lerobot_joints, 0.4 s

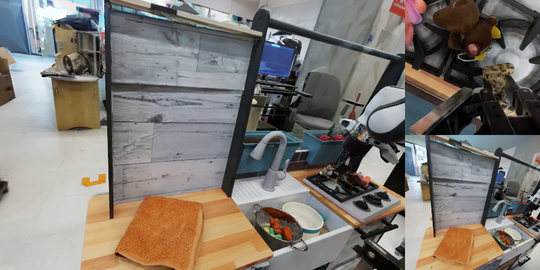R joints -40 66 17 -86 -29 158 -42, 657 -272 170, 19 -1 -98, -55 83 -11, 24. Camera 261 481 514, 84 -38 -38, -35 -92 15
{"j1.pos": -40.0, "j2.pos": 66.0, "j3.pos": 17.2, "j4.pos": -86.2, "j5.pos": -28.6, "j6.pos": 158.4, "j7.pos": -42.2, "grip.pos": 26}

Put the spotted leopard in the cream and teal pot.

{"j1.pos": -40.4, "j2.pos": 56.8, "j3.pos": 20.0, "j4.pos": -99.5, "j5.pos": -33.7, "j6.pos": 157.7, "j7.pos": -46.4, "grip.pos": 0}
